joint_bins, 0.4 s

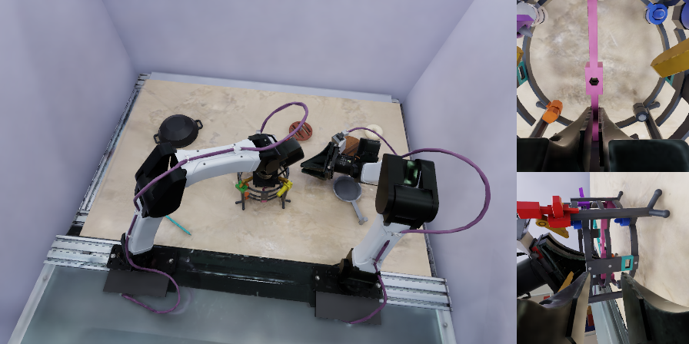R joints -5 109 46 15 -74 38, 333 -163 94, 28 94 -22, 3 -23 -97, 33. L joints -57 120 98 -59 -20 -62, 262 -32 77, 36 7 -93, 14 -99 -2, 7. Camera -118 -37 864, 47 3 -88, 10 -99 2

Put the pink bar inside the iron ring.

128 128 128 128 128 128 97 129 128 127 129 128 129 0
